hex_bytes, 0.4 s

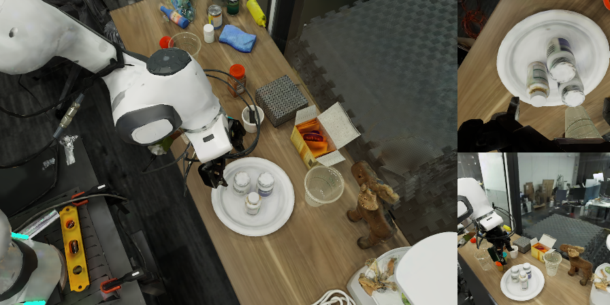R 9 781 317, 30 94 -15, 45 0 89, 81. Camera 948, 0 91 42, 100 0 0

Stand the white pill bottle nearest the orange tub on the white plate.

8137F97F67FB8117F700B
